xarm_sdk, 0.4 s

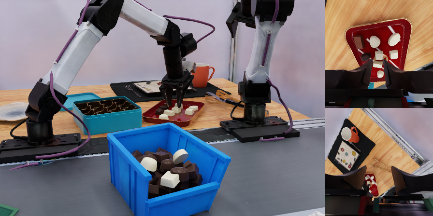R 266 -401 258, 56 -37 -74, -71 -67 -21, 84. L 221 -122 38, 24 -23 -94, -69 -72 0, 36. Camera -860 203 354, 93 -24 -29, -25 -97 0
right.set_servo_cartesian([266.2, -400.6, 257.8, -164.2, -39.8, -56.8])
right.set_gripper_position(850)
left.set_servo_cartesian([221.0, -121.6, 37.9, 179.8, -19.3, -43.5])
left.set_gripper_position(364)

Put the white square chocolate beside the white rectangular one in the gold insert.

right.set_servo_cartesian([266.3, -400.6, 257.9, -164.1, -39.9, -56.9])
left.set_servo_cartesian([223.5, -128.4, 46.4, 180.5, -20.6, -43.8])
left.set_gripper_position(372)
